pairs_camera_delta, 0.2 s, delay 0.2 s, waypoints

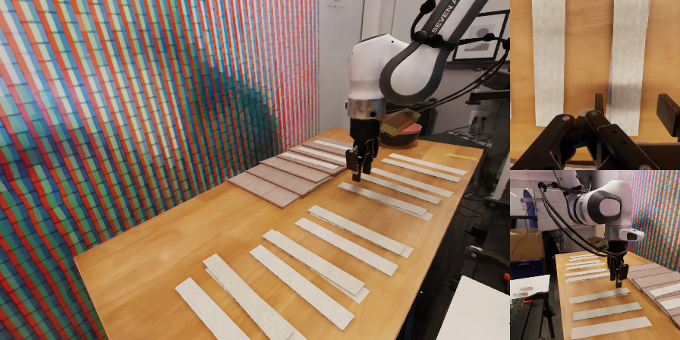R 303 13 703, 12 90 43, -74 37 -56, 49. Camera 396, -9 -90 -43

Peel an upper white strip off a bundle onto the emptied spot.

position x=+34 y=+29 z=-31 rotation rx=+1.8 ry=+0.8 rz=-0.2 grip=-1
